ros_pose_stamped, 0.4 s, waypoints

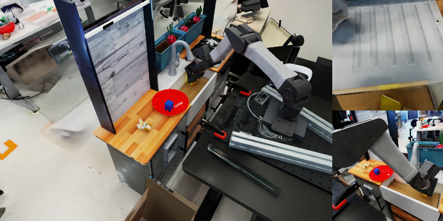R 513 -263 39, 67 -5 -74, -10 -99 -2, 48. Camera 90 680 880, 37 -57 -74, -84 -54 0
pose: {position: {x: 0.5127, y: -0.2633, z: 0.0393}, orientation: {x: 0.930, y: -0.050, z: 0.363, w: 0.009}}
gripper: {position: 0.0480}

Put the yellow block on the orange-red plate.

pose: {position: {x: 0.5214, y: -0.2648, z: 0.0315}, orientation: {x: 0.926, y: -0.064, z: 0.371, w: 0.020}}
gripper: {position: 0.0484}
